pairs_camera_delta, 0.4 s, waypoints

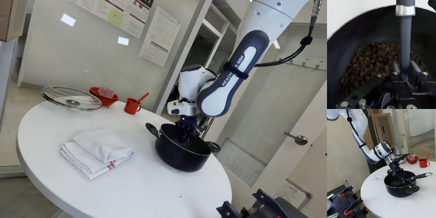R 109 147 724, 4 85 53, 72 34 -60, 20. Camera 336, 40 -89 -23

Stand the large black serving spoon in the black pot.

position x=-3 y=+0 z=-2 rotation rx=+1.3 ry=-0.2 rz=+0.9 grip=-20
